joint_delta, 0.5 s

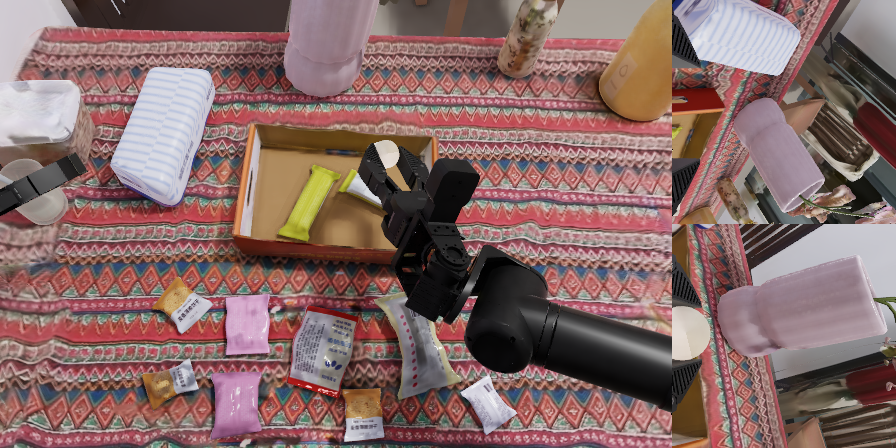R joints -56 -45 86 -107 -86 -17 -48, 602 -81 144, 90 22 -37, 10 -94 -31, 41. L joints -14 36 35 -100 107 82 24, 514 336 248, 73 -54 -41, -14 -71 69, 70. Camera 151 5 877, 42 -1 -91, 0 -100 1

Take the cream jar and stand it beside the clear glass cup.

R563432491503600427736459 L503521371572659418491499
